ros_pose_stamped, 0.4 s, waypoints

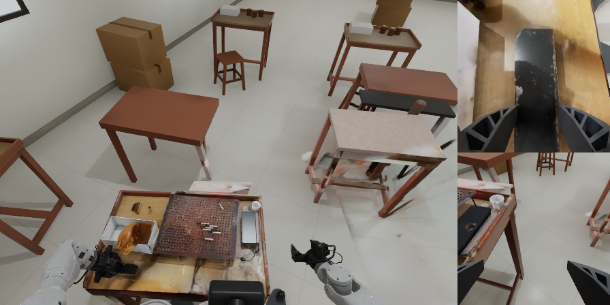R 359 -304 157, 78 23 -58, 26 -96 -3, 89. L 266 529 28, 11 -35 -93, -99 8 -15, 49. Camera -64 22 1205, 68 2 -74, 4 -100 2
right_pose: {position: {x: 0.3590, y: -0.3036, z: 0.1571}, orientation: {x: -0.881, y: -0.111, z: -0.453, w: 0.073}}
right_gripper: {position: 0.0892}
left_pose: {position: {x: 0.2659, y: 0.5290, z: 0.0285}, orientation: {x: 0.655, y: -0.731, z: 0.172, w: 0.079}}
left_gripper: {position: 0.0485}

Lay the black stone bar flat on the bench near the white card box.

right_gripper: {position: 0.0891}
left_pose: {position: {x: 0.2645, y: 0.5288, z: 0.0191}, orientation: {x: 0.655, y: -0.732, z: 0.168, w: 0.081}}
left_gripper: {position: 0.0051}
